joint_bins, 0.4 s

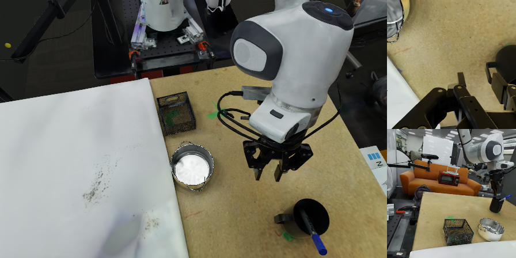R joints 20 29 -8 -111 -16 158 41, 687 132 162, 34 -10 -93, 26 97 -1, 40. Camera 820 -67 701, -46 10 -88, 21 98 0

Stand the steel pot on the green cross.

92 124 154 116 154 113 73 115
